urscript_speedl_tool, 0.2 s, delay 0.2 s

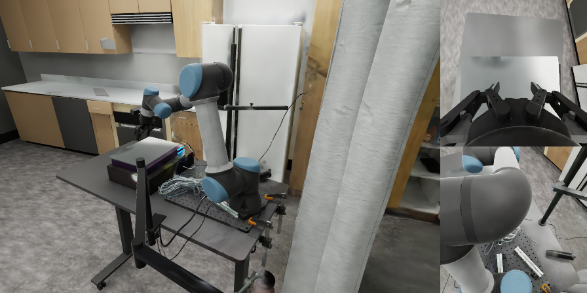R -437 536 1337, -30 94 15, 44 0 90, 74. Camera 746, 0 41 91, 100 0 0

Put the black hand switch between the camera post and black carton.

speedl(in_tool([-0.015, 0.015, -0.020, -0.01, 0.00, 0.03]), a=5)
rq_move(33)
